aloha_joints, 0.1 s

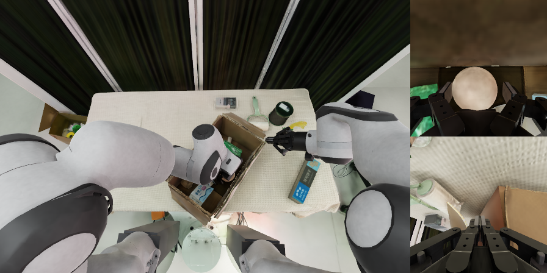R joints -15 13 -6 -140 66 124 -11, 466 -275 102, 23 71 -67, -95 32 0, 1. L joints 7 22 -46 -144 -19 159 61, 319 -96 45, -22 -31 -93, -82 57 0, 72. Camera 178 -16 864, 36 3 -93, 6 -100 -1
[0.114, 0.382, -0.796, -2.511, -0.339, 2.779, 1.060, 0.85, -0.261, 0.223, -0.103, -2.436, 1.158, 2.169, -0.188, 0.02]

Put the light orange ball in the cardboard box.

[0.125, 0.373, -0.805, -2.514, -0.346, 2.773, 1.066, 0.85, -0.261, 0.223, -0.103, -2.436, 1.158, 2.169, -0.188, 0.00]
